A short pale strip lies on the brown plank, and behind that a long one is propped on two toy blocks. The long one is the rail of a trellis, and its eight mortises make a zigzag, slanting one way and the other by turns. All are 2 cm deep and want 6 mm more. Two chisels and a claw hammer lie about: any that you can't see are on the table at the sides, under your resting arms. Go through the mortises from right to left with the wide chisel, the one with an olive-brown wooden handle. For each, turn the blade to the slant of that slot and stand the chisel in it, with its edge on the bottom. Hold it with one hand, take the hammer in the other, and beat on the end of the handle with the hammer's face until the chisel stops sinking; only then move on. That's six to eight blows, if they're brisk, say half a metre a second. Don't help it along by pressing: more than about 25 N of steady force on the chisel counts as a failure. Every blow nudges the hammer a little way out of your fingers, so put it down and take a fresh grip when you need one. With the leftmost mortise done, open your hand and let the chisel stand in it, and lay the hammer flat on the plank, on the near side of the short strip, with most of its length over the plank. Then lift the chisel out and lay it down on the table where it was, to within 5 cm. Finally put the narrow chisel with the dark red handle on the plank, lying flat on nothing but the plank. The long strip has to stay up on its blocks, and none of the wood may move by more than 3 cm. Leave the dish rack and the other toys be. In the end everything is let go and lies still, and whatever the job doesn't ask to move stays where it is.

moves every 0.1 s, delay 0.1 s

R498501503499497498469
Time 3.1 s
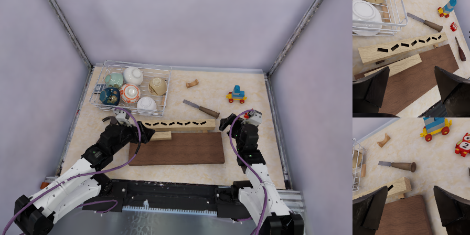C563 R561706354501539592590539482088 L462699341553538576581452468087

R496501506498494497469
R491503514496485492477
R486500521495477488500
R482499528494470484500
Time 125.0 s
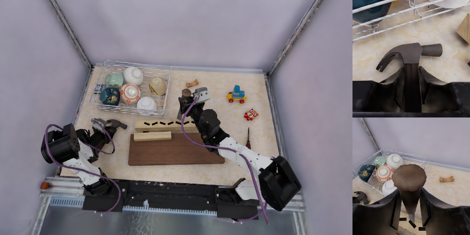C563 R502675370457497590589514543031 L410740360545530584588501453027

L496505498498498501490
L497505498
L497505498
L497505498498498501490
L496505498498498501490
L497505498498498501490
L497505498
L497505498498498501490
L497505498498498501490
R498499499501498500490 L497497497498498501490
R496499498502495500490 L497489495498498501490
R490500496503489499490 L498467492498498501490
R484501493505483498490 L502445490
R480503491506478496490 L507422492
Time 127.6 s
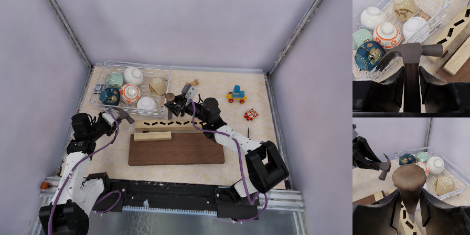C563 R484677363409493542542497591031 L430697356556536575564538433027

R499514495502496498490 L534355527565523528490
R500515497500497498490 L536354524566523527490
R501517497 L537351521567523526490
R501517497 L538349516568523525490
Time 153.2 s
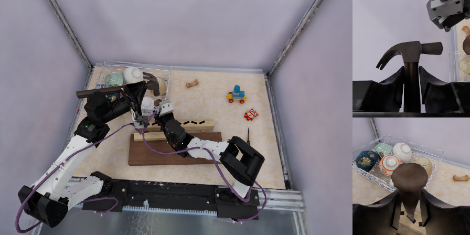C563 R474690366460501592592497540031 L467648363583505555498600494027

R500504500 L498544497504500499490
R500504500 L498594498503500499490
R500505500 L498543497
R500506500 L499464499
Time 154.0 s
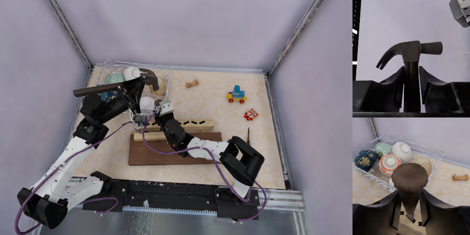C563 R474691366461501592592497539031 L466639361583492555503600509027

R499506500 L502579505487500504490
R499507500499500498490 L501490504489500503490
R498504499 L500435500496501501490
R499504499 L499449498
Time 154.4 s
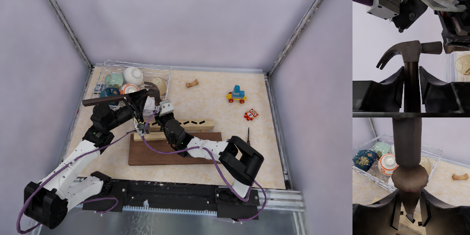C563 R475691367461501592592497539031 L467650363583500556500600501027

R499504500 L499539498496501500490
R499504500 L501626502488501503490
R499505500 L502579504486501504490
R499507500 L501490503488500503490
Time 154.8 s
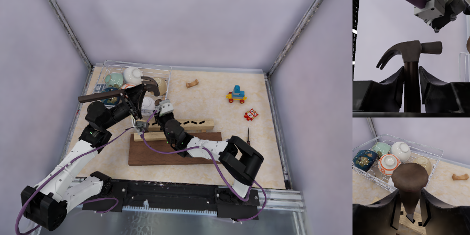C563 R475692367462502592592496538031 L466664361583500556500600501028

R498504499 L500434500496501500472
R499504499 L499450498497500500473
R499504498 L499540499495500500473
R499504498 L501627503488500503473
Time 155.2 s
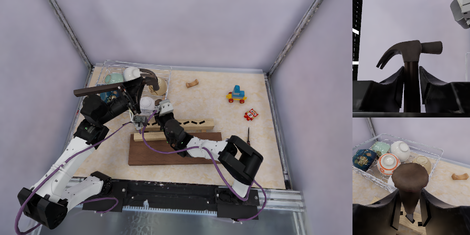C563 R475692367462502592592496538031 L466639361583492555503599510027

R499505499 L501579505486500504490
R499505499 L500490503488500503490
R498504498 L500436500495501500472
R499504498 L499450498497501500473
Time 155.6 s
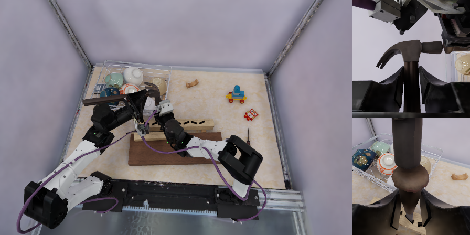C563 R475692367461502592592496539031 L466650363583500556499600501027

R499504498 L499539498495501500473
R499504498 L501625503488501503473
R499504498 L501578504486501503490
R499504498 L501489503488501503490
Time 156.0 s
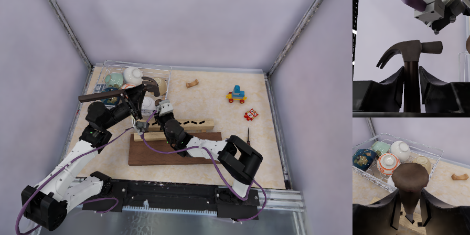C563 R475692367462502592592496538031 L466664362583499556499600502028

R498504497 L500436500495501500490
R499504498 L499450497496501500490
R499504498 L499539497495500500490
R499503498 L501625502487501503490
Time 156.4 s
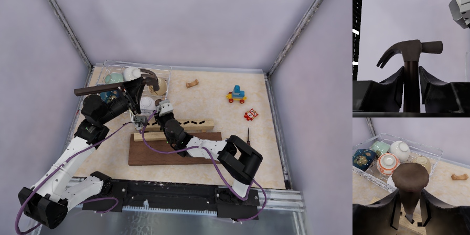C563 R475692367462502592592496538031 L466640361583492555503599510027

R499504498 L501578504486500503490
R499504498 L500490504487500503490
R498503498 L500436500495501500472
R499503498 L498450498496500499473
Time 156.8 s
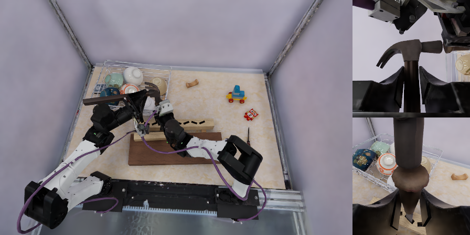C563 R475692367462501592592496538031 L466651363583500556499600501027

R500503499 L498538498495500500473
R500503499 L501625503488501502473
R500503499 L501586505486501503490
R501503499 L501506504488501502490
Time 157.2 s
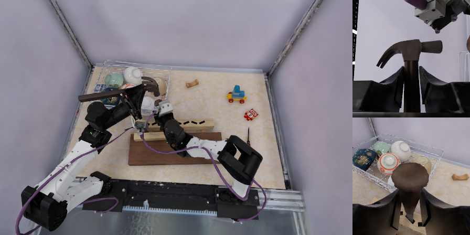C563 R475692367462502592592496538031 L466664362583499556499600503028

R500503499 L500443500494501500490
R501503500 L499445498494501500490
R501502500 L499467496495501500490
R501501500 L499494497490501501490
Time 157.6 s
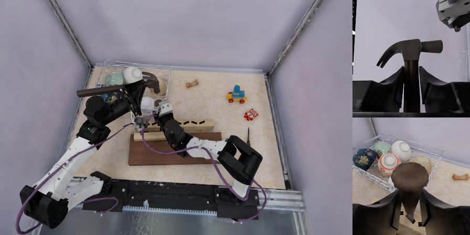C563 R474692367461501592592496539031 L466642362583494555501600508027

L500506499488501502490
L500503500490500501490
L500497499493501500490
L500494500495500500490
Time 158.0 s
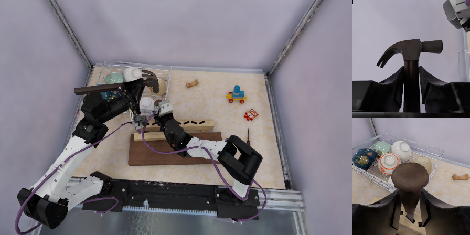C563 R474692367461501592592496539031 L466642362583500556499600502027

L499497501495500500490
L500501501495500500490
L500503502495500500490
L500505502495500500490
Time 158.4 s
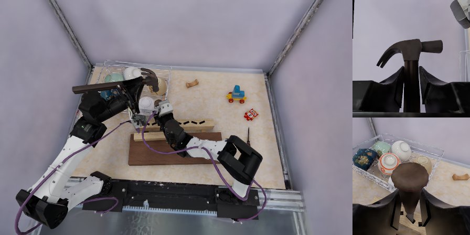C563 R474692367461501592592496539031 L466640362583500556499600502027

L500504502495500499490
L500503502496500499490
L499502502497500499490
hold
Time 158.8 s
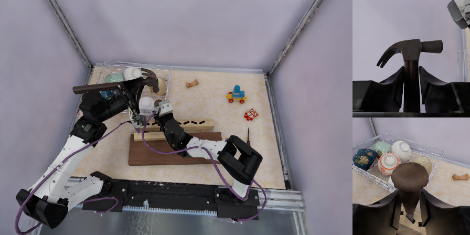C563 R474692367461501592592496539031 L466642362583502555499600499027

hold
hold
hold
hold
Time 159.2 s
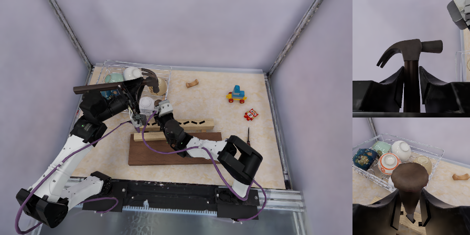C563 R474692367461502592592496539031 L466642362583502555499600497027

hold
R501496500501500501490
R502491500502500502490
R502491500
